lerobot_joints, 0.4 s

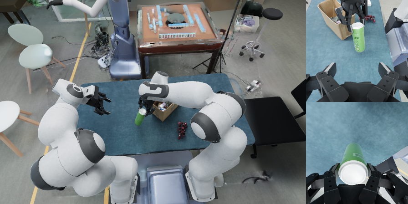R joints 18 4 15 -131 37 130 13, 391 103 199, -24 41 -88, -78 -62 -8, 54. L joints -4 -20 32 -140 -27 105 78, 381 313 298, 3 -65 -76, -100 -4 0, 85. Camera -181 38 1169, 56 -1 -83, -5 -100 -2
{"right_j1.pos": 17.6, "right_j2.pos": 4.2, "right_j3.pos": 15.4, "right_j4.pos": -130.7, "right_j5.pos": 36.7, "right_j6.pos": 130.1, "right_j7.pos": 13.0, "right_grip.pos": 64, "left_j1.pos": -4.5, "left_j2.pos": -20.0, "left_j3.pos": 32.3, "left_j4.pos": -140.2, "left_j5.pos": -27.1, "left_j6.pos": 104.7, "left_j7.pos": 78.2, "left_grip.pos": 100}

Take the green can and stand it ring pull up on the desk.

{"right_j1.pos": 6.7, "right_j2.pos": 0.5, "right_j3.pos": 4.3, "right_j4.pos": -137.4, "right_j5.pos": 68.3, "right_j6.pos": 106.5, "right_j7.pos": -10.9, "right_grip.pos": 17, "left_j1.pos": -8.0, "left_j2.pos": -15.9, "left_j3.pos": 35.7, "left_j4.pos": -140.8, "left_j5.pos": -39.8, "left_j6.pos": 100.1, "left_j7.pos": 84.2, "left_grip.pos": 100}
